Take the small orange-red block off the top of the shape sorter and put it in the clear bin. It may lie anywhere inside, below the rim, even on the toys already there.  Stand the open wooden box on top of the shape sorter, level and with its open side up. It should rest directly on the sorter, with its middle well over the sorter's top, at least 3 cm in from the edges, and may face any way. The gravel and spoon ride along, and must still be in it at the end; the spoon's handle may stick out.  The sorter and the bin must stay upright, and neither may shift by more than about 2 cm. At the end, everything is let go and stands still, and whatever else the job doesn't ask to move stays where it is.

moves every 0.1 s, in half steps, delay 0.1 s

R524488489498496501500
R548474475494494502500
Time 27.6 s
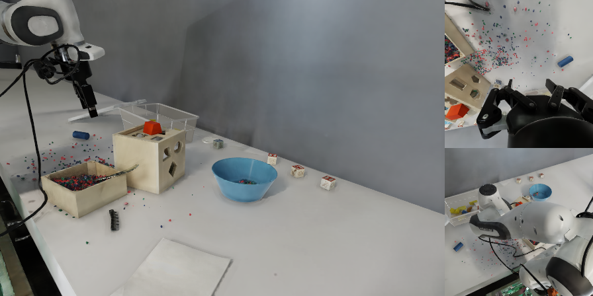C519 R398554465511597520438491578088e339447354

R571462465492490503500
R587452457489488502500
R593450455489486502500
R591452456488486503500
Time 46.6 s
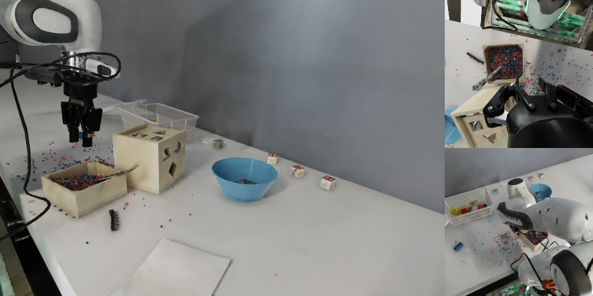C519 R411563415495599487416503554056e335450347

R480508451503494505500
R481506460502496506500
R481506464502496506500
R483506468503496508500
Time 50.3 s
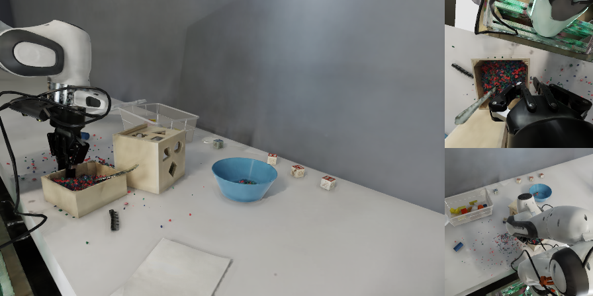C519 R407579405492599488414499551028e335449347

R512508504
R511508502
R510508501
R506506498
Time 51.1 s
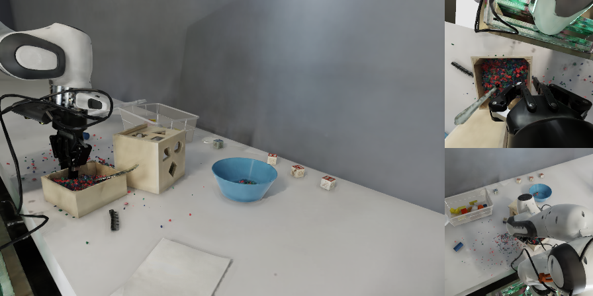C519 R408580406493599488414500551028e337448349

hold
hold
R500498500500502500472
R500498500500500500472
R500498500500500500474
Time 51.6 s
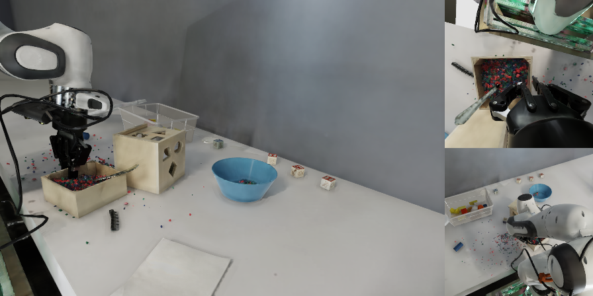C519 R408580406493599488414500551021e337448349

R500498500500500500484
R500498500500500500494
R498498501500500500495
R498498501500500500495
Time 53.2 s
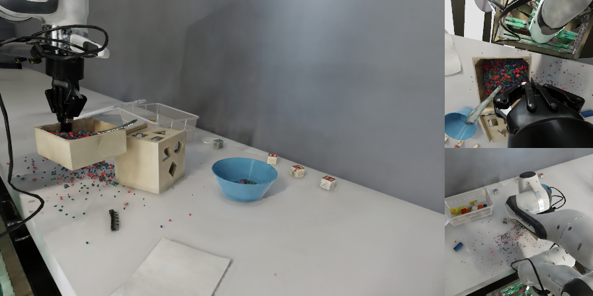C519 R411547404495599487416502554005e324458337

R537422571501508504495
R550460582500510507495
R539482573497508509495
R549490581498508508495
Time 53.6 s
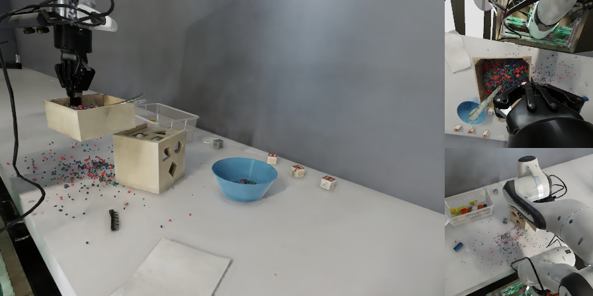C519 R417535410495599489419502558005e329454342

R556490588499510506495
R564488597501512504495
R551486584502508503495
R552488586502508503495
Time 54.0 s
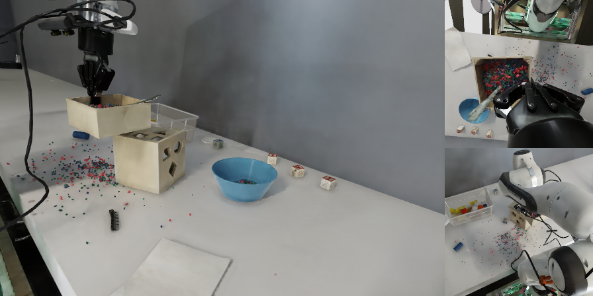C519 R425535416493599488422502562005e337448350

R556488588502510503495
R558488591502512503495
R549488585503510505495
R542498578503508505495
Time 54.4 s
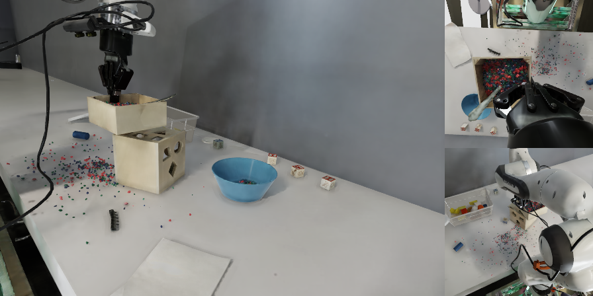C519 R434535424493599488426503567005e347444358

R534506569505504504495
R526508562505504504495
R519508557504502502495
R514504551504502502495
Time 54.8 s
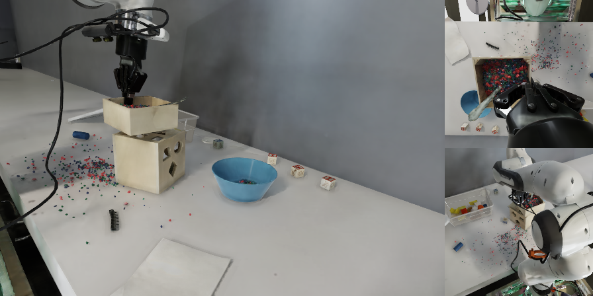C519 R440538430492599487428503569005e354443365

R510500548506502501495
R507498546507502503495
R507496546507502503495
R505498544507502503495
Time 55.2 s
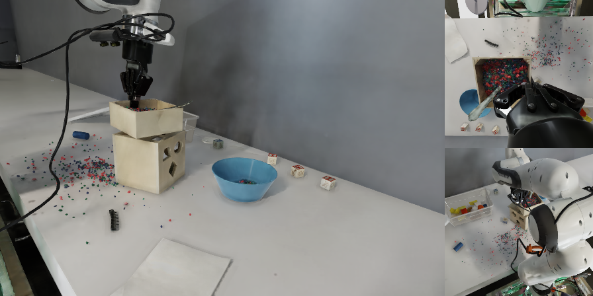C519 R442540432491599487429503570005e357443368

R505498544507502503495
R502496539506500501495
R498492537
R496490534506500501495
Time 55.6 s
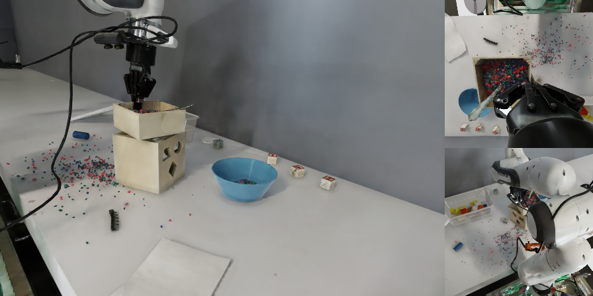C519 R444541434491599488429503571005e359443370

R492488532506500501495
R492488532507498503495
R492488532507498503495
R493488526
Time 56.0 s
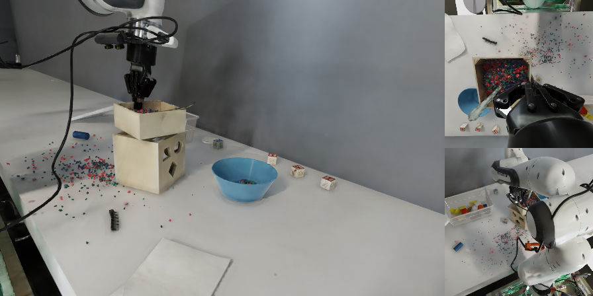C519 R444541435491599488430502571005e359443370

R497492517
R499498506
hold
R499502496
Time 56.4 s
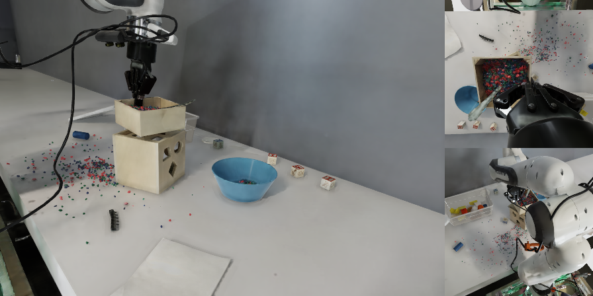C519 R443540438491599490430500571005e359443371

R499500496
hold
hold
R497498499
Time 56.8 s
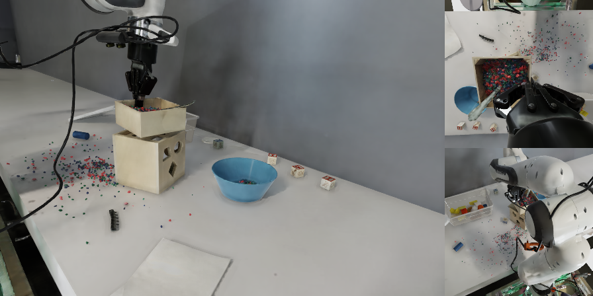C519 R444540438491599491429500571005e359443371

R496498498
R496498498
R496498498
hold
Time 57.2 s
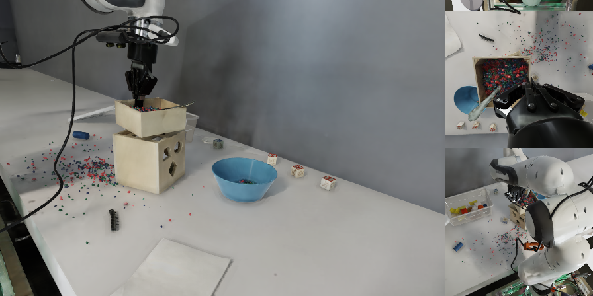C519 R443540438490599490429500570005e359443371

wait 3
R500506500
R500514500
R500516500
R500522500
R500528500
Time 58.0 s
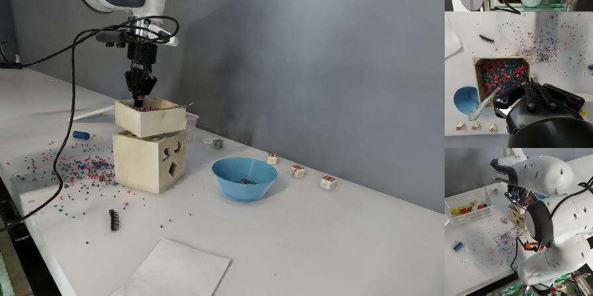C519 R443540438490599490429500570005e360443371

R500528500
R501526502
R505526504
R506522506
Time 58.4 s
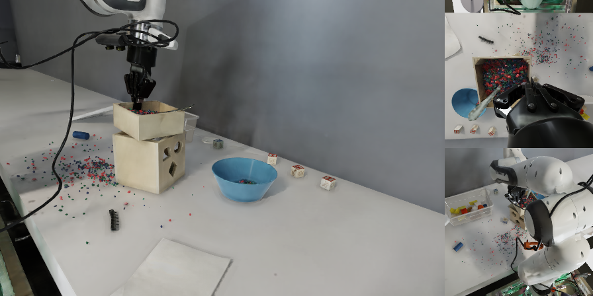C519 R442542437489599489429500570005e360443371

R506518506
R506516506
R506514506
R506514506
R506514506
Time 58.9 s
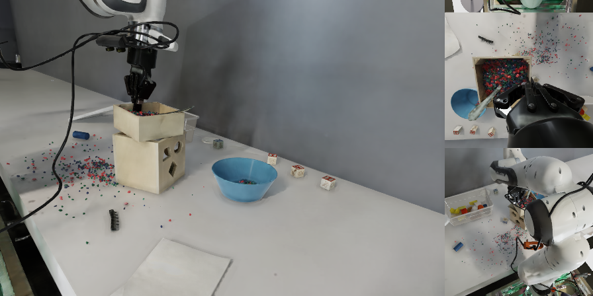C519 R443543437489599489429500570005e360443372

R504514502
R501510502
R500508500
R499506498
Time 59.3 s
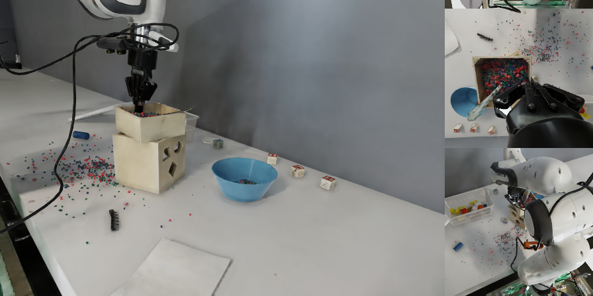C519 R443544438490599490429500570005e360443372

R499506498
R498504497
R498504497
hold
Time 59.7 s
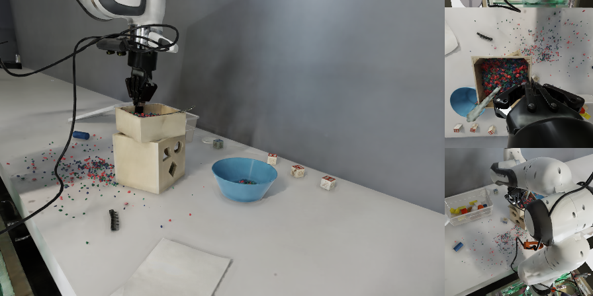C519 R443544438491599491429500570005e360443372

hold
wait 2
R499498498498500501523
R499498498498500501523
R499498498498500501523
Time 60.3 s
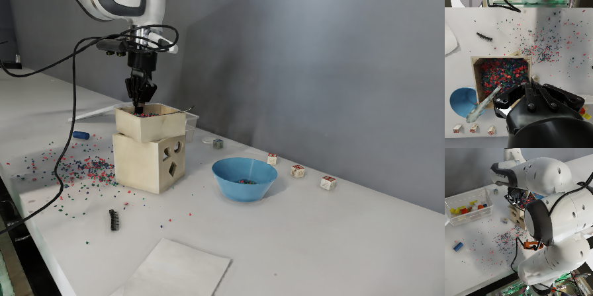C519 R443545438490599490429500570007e360443372

R499496498500500500519
R499480498500500500510
R499464498
R499434498
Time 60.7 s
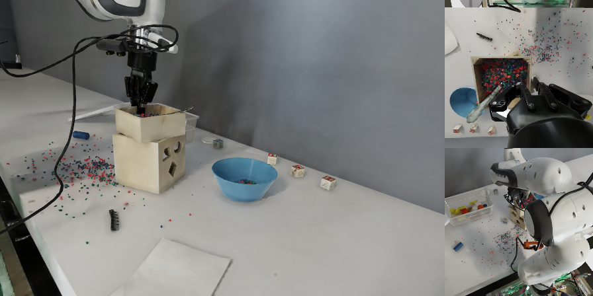C519 R443544438491599491429500570028e360443371

R499410498
R500388500
R500376500
R500408500
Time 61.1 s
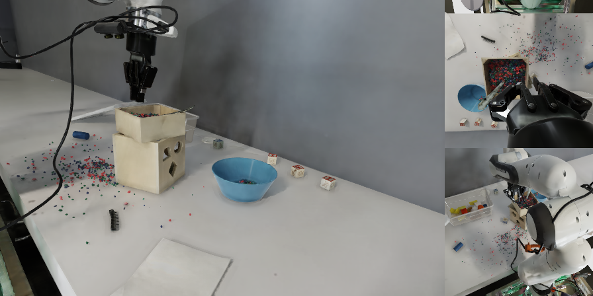C519 R443532438491599491429500570028e358443369

R498444501
R498478501
R498496501
hold
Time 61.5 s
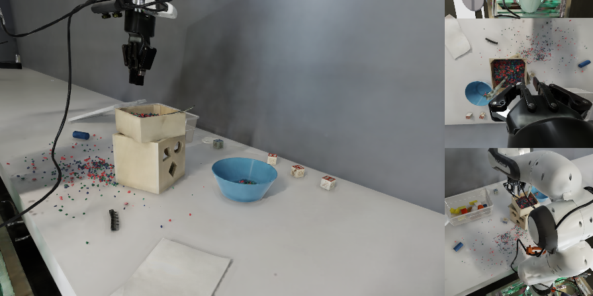C519 R443523437492599492429500571028e356443368

hold
R501498504
R503498505
R503498505
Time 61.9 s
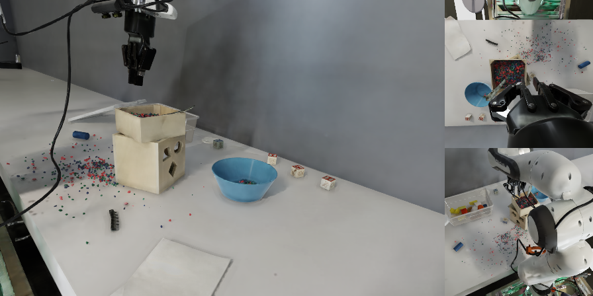C519 R443523437491599491429500571028e356443368

R501498504
hold
hold
hold
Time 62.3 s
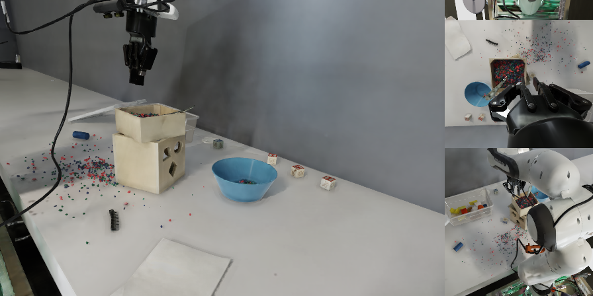C519 R443523438490599490429500570028e357443369

hold
hold
hold
hold
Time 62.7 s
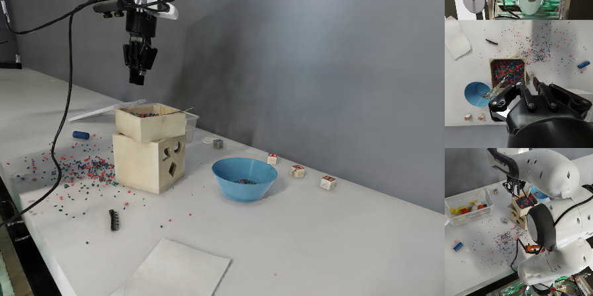C519 R443523438490599490429500570028e357443369

hold
hold
hold
hold
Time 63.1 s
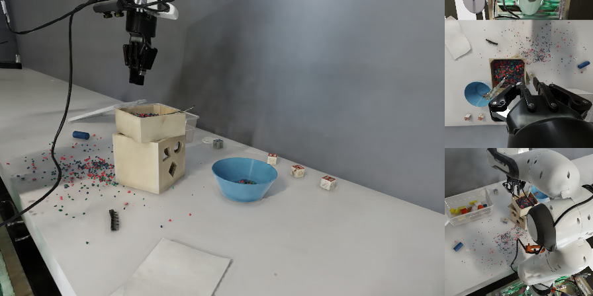C519 R443523438490599490429500570028e357443369

hold
hold
hold
hold
